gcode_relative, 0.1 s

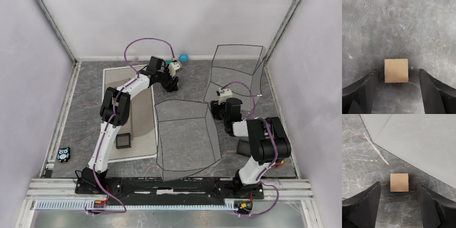R 394 -233 26, 82 22 -52, 26 -97 -1, 54. L 548 -12 24, 35 -73 -59, -90 -44 2, 59. Camera -167 -24 966, 49 2 -87, 3 -100 -1

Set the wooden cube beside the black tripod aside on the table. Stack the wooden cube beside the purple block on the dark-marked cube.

T1 G91 G1 X0.0 Y0.0 Z0.0 A0.0 B0.0 C0.0 S54.5
T2 G91 G1 X0.0 Y0.0 Z0.0 A0.0 B0.0 C0.0 S59.2
